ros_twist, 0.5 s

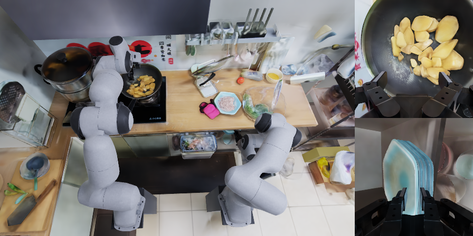R 516 -478 86, 82 5 -57, -57 -8 -82, 23. L 758 288 592, 22 -2 -98, -98 0 -22, 85. Camera -85 6 1531, 47 0 -88, -3 -100 -2

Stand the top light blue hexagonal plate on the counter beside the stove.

right_twist: {linear: {x: 0.000, y: 0.000, z: 0.001}, angular: {x: 0.00, y: 0.00, z: 0.00}}
right_gripper: {position: 0.023}
left_twist: {linear: {x: 0.001, y: 0.000, z: -0.001}, angular: {x: 0.00, y: 0.00, z: 0.00}}
left_gripper: {position: 0.085}
